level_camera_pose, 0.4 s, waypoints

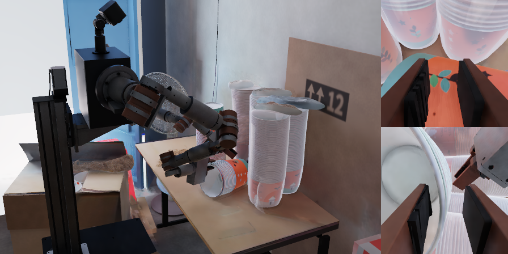R 98 821 1743, 62 20 75, 15 -98 14, 26. L 209 816 1839, 75 58 -31, -38 0 -92, 20. Camera 992, 0 34 94, 100 0 0
R524705686562520575515402514026 L552704710575558469462500408020

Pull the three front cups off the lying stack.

R525706687562520575515402514025 L552704710575559469462500408018
